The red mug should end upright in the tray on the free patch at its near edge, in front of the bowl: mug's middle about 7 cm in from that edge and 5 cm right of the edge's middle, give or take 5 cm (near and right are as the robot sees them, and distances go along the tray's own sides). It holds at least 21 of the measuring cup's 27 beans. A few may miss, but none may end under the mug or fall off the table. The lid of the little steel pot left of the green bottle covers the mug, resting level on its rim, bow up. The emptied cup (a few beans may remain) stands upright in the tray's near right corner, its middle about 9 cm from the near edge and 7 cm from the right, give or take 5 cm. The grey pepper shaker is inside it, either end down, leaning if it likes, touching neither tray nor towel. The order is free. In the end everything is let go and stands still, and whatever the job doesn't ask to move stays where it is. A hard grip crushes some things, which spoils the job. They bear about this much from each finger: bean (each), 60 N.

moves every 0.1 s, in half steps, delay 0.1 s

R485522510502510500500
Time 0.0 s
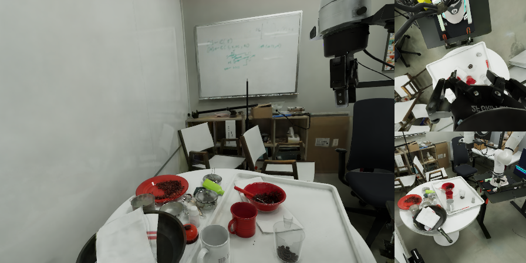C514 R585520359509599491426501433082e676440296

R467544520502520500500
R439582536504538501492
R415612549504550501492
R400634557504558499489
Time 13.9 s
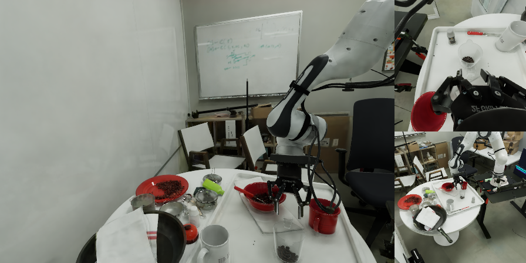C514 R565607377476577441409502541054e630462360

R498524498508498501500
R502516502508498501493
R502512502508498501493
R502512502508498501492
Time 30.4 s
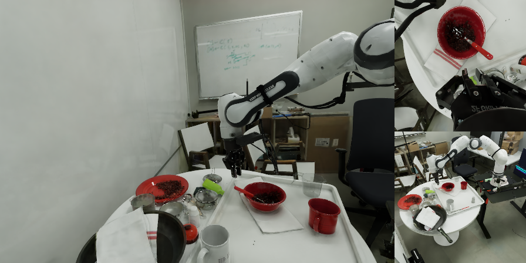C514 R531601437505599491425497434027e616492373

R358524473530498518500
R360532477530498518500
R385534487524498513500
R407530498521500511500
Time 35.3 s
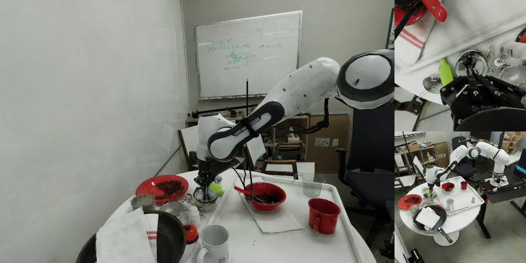C514 R502613434490599511426501432002e603505366

R570344463496520497497
R615354441495534495497
R662400417493546495497
R691440400493554495497
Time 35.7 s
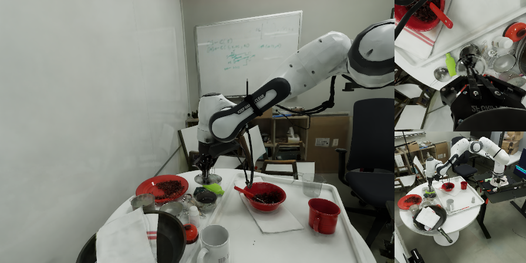C514 R507592433490599514419500441002e608488364

R710474391494558497497
R719490388494560497497
R719492386496562497497
R717488386496562497497e586362399
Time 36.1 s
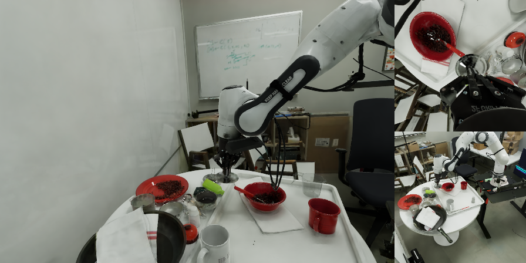C514 R528592425494599514407500462002e618470359

R711482387498562498497
R707480386500562500497
R701480386500562500497
R699482385500562500497
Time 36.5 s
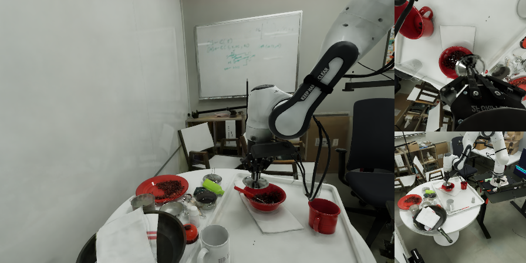C514 R557593413500599514400501495002e628455348

R695484387500562500497
R693486386500562502497
R686494390502560502497
R680502393502558502497
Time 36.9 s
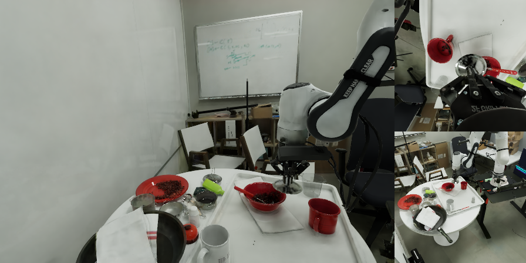C514 R583593402504599513403501525002e636447339

R641516410502544500497
R605526425502532500497
R564518446502520502497
R538510461500512502497
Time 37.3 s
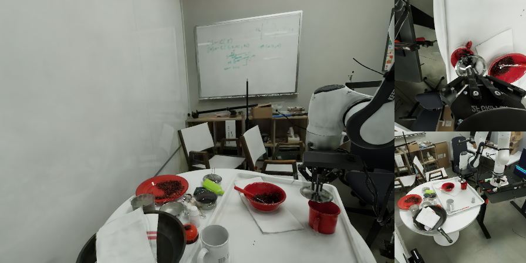C514 R599596394507599513409501542002e642443334

R524502471500506502497
R520498474
R520498474
R520498474
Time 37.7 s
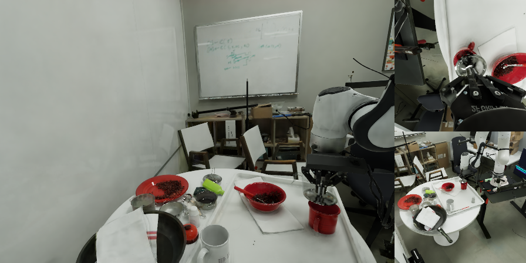C514 R600597393507599512410501544002e642443334

R519496478
R514494486
R507492491
R501494496
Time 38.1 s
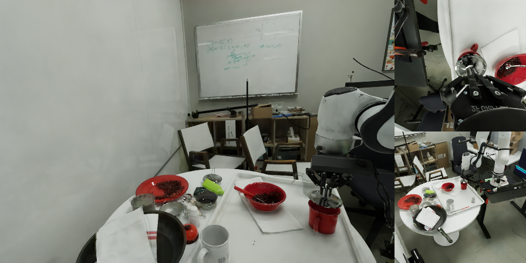C514 R602597391507599512410500545002e643443333

R496496497
R496500501
hold
R500504502
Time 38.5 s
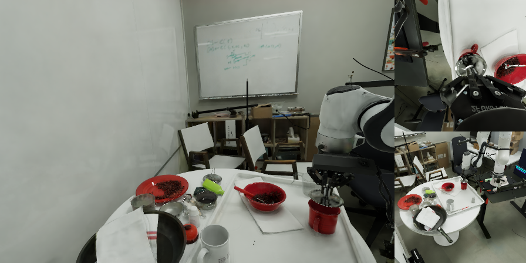C514 R602596390506599513410500544002e644442332

R500504502
R500504502
R500504502
R500504502
R500504502
R500504502
R494520503
R489534505
R489542505
R489546507
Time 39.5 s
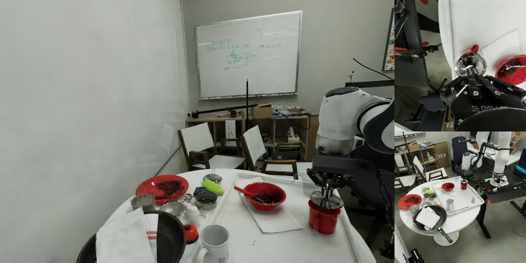C514 R602599390507599512410501544002e643443334

R491538507
R493530509
R491518507
R491508507
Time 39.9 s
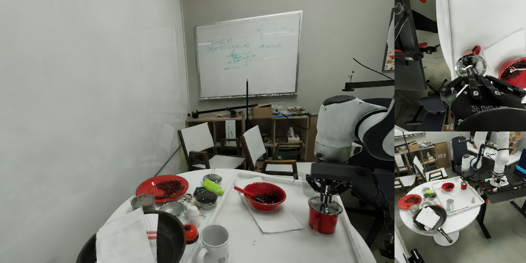C514 R602603390507599512410501545002e640445338

R491504505
R494502503
R494502503502500502523
R494502503502500502523
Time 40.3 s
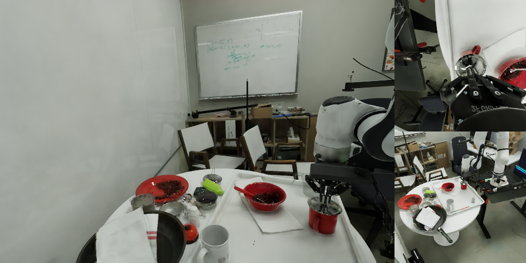C514 R602603390507599512410501545004e639446339

R494502503502500500522
R496502501500500500513
R494472497500500500506
R495444493
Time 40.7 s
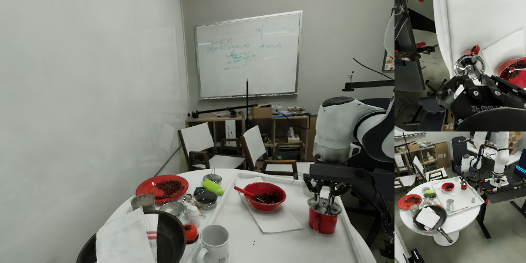C514 R601604391507599512411500545026e639445338

R471444446498500502506
R453452397494498501505
R441470351492498501509
R438486328490498501505
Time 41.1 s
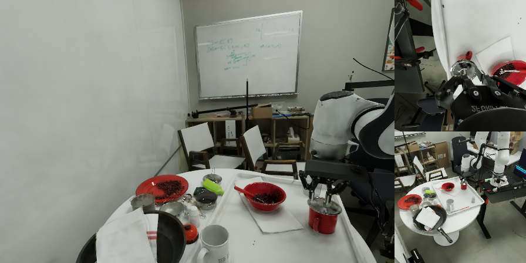C514 R593599385504599512410498545032e640444334

R437494324490500499511
R438496328490502499506
R437498334490504499511
R437498338490504499505
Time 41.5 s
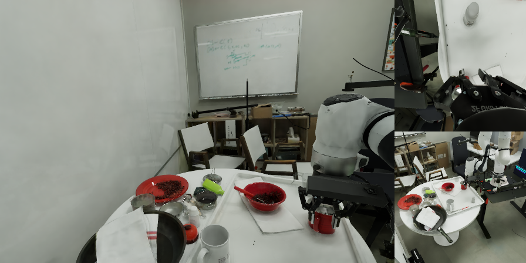C514 R580600359502600506410499543043e637443327

R438502344492504499510
R440506347490502499505
R450508376492502499507
R458508404492504497500
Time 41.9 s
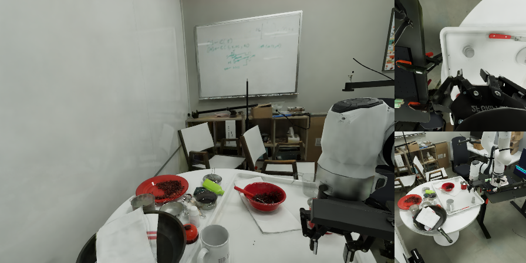C514 R568600332499600502410498543054e632443322

R477508446494504497500
R491506475497504496500
R501504492497504496500
R504500497
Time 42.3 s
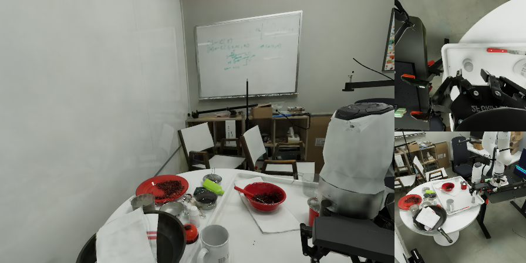C514 R564601326499600501410499543055e629444321

R506498499
R506498499
R506498499
R506498501
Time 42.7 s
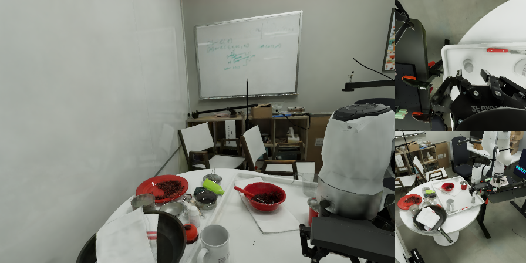C514 R564602325499600500411500545055e629444321

R506498503
R503498504
R503496504
R501496504
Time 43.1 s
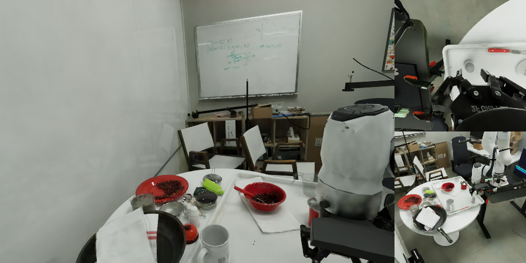C514 R565602325501600499411501545055e629444321

hold
hold
hold
hold
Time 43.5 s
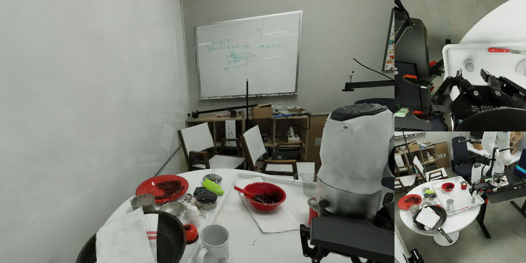C514 R565601326501600500410501544055e628445322

R501524506
R500550512
R501568510
R496580501
R491574493
R489562489
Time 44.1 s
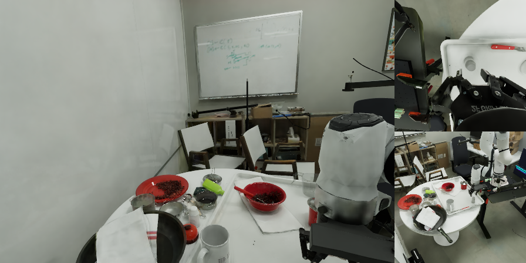C514 R566607328502600501410501544055e624447324

R487544490
R489528492
R489518494499502504494
R491514495499502504494
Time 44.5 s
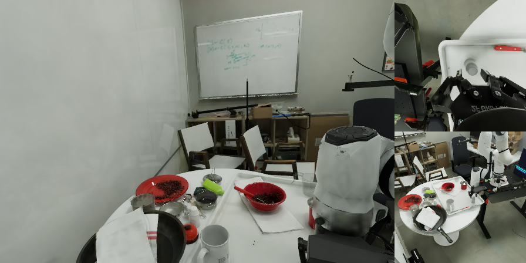C514 R566612328502600500410502544054e619450326

R493512493499502504492
R495512493
R497512494499502504493
R497510496
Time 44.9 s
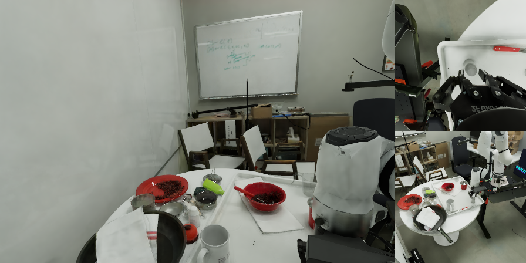C514 R565612328501600500410501544045e618450326

R498506498500500500460
R498500500500500500460
R498496502500500500462
R500496500500500500468
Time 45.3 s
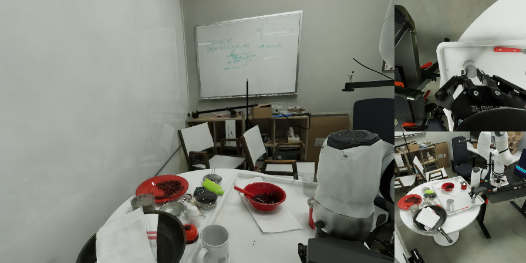C514 R565613327500600500410501544032e617451326

R502498500500500500468
R502498500500500500468
R502468500
R502440500
R505388505
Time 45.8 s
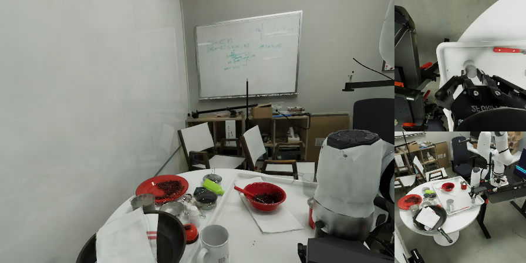C514 R564613327500600499411500545032e619450326

R514346514
R540328548504496497490
R564328577506494497490
R592370615508494497490
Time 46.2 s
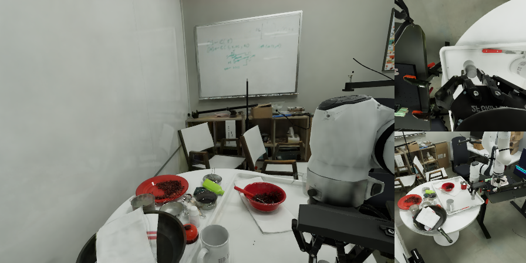C514 R561595329500600497411501546032e633443319

R607410637506496499490
R615454653
R615482655
R607494653
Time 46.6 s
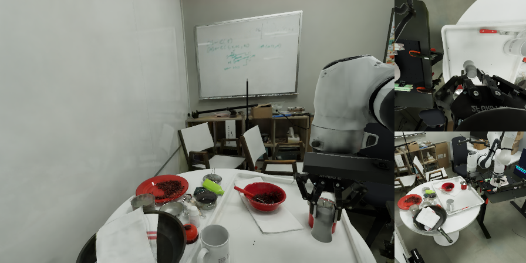C514 R572581350499600501411499546032e649438309

R601500651496496497490
R597500650497494496490
R591500651497494496490
R585502653497494496490
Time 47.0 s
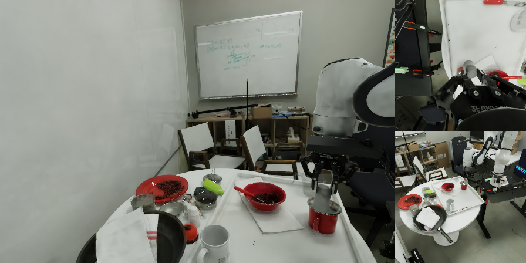C514 R589580376499600502412498547032e651438314

R582506656494494497490
R582508656494494497490
R582510658492494497490
R582510658493494495490
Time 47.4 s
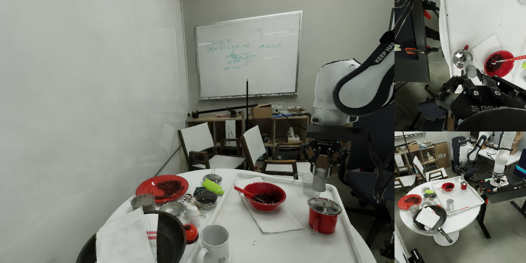C514 R601580400499600503412498547032e650439323

R580510660493494495490
R576516657494494497490
R572524653494492497490
R555538616494492497490
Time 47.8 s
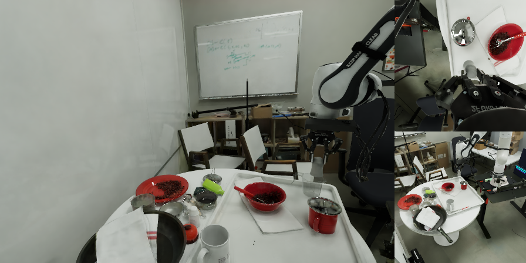C514 R612580421500600503412498547032e649442334

R535550583492494499490
R514542544492494499490
R499526520494494501490
R495510507494494501490
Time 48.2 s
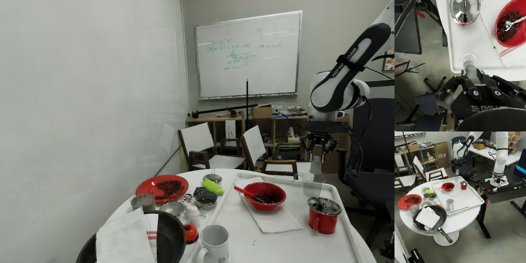C514 R619586433501600502411500546032e647447345

R496500501496496503490
R496496499496496503490
R496496497496496503490
R497496496
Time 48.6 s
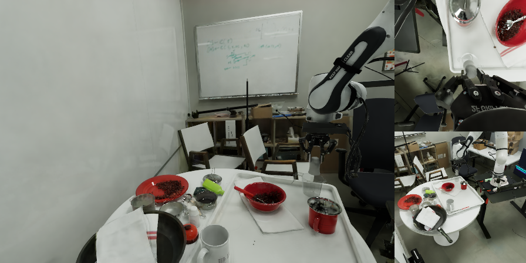C514 R619587434501600501411501545032e646448347

R499498496
hold
hold
hold
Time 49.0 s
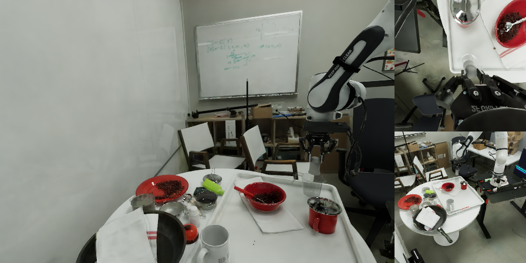C514 R619587434500600500410500544032e646448347

hold
hold
hold
hold
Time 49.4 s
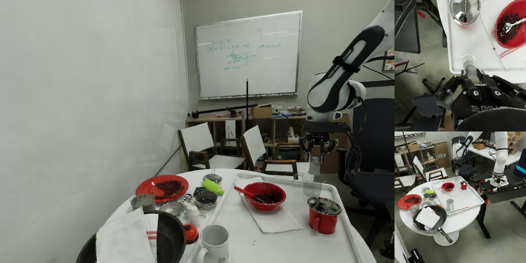C514 R619587434500600499410500544032e646448348

hold
R497522508
R492546513
R492576515
R492598515
R494610515
R496614516
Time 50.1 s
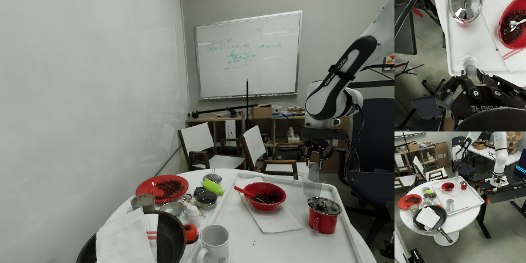C514 R618595434500600498411501545032e644452352

R496600516
R496586518
R496560518
R496540518
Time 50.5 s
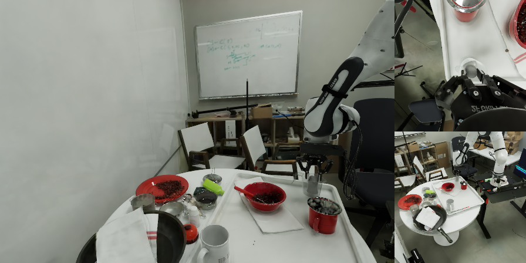C514 R618609434501600497411502545032e641458361

R496520516
R496510514506498501490
R496504512
R497504510
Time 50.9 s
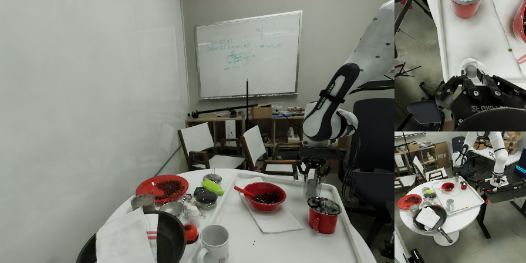C514 R618612434501600497411502545032e641461363

R497504508506498501514
R497504508506498501507
R499504506504500501507
R500504502
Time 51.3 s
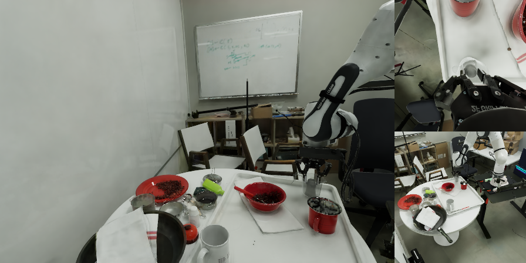C514 R617613436500600499410500545038e640461363

R500480498
R503454496
R503418494500500500506
R503384490500500500506
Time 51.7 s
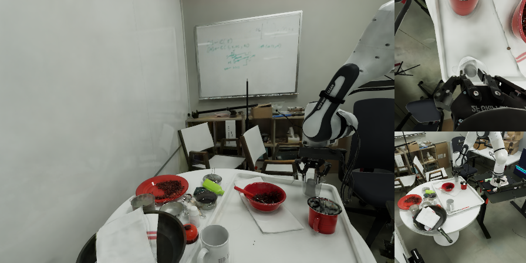C514 R617612437500600500410500545039e641460363

R506356483498500498522
R509340477496500497517
R512360471496500497522
R514386470497500496514
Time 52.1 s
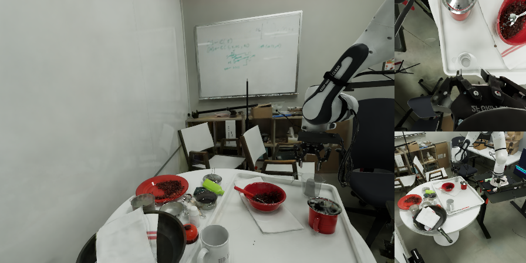C514 R616594439499600502410498544060e644453355

R516430470497500496505
R518464472495500495500
R518484474495500493500
R515492478495500493500
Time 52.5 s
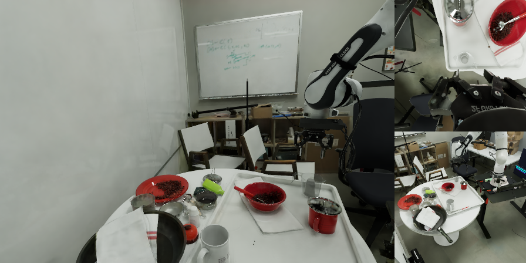C514 R616584438498600502410497544069e646448347

R515492480497500494500
R515490482497500496500
R512488485
R510488489
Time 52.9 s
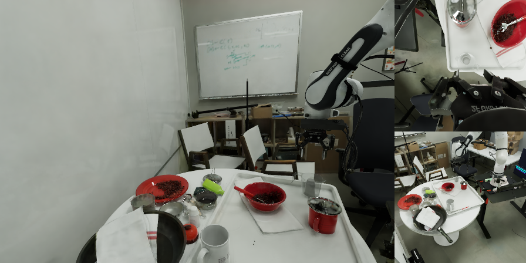C514 R617584436499600500410500543069e646448347

R505490493
R501496496
hold
hold
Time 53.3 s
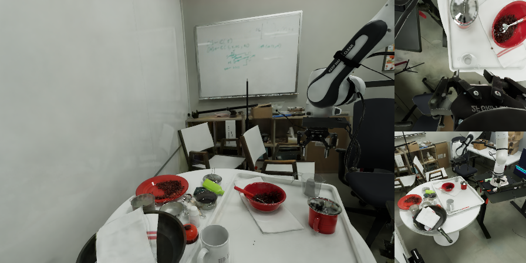C514 R618583435500600500410500544069e647447345

hold
R499502504
R499502504
R499502504
R499502504
R499502504
R497502504
R497502504
R497502504
R497502504
R497502504
R497502504
R497502504
R497502504
R497502504
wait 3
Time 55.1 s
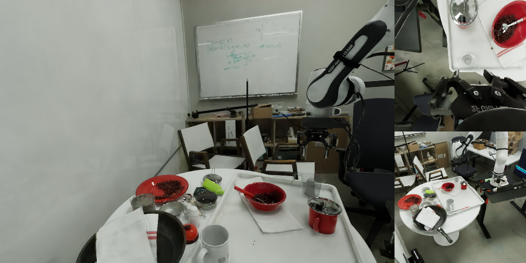C514 R618583435500600500410500544069e647447345

done
